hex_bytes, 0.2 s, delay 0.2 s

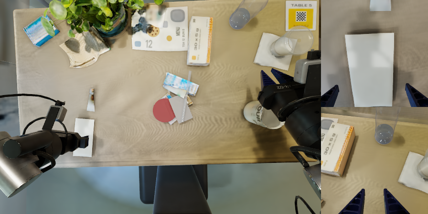R 273 476 70, -9 71 70, 99 -3 16, 25. L -317 622 -131, 1 100 3, 99 -1 -11, 83. Camera 699, -2 100 -5, 100 2 0

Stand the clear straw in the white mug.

73F6EC7F979B75486AC09800800800800800800308
